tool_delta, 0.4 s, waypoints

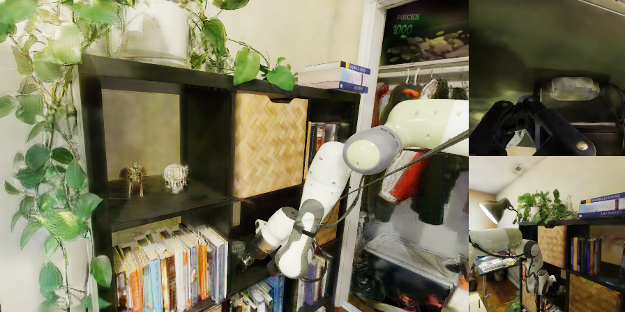R 52 610 833, -44 84 33, -60 0 -80, 69. Camera -103, 1 19 98, 100 -3 0

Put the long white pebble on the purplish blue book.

R502499500500500500501
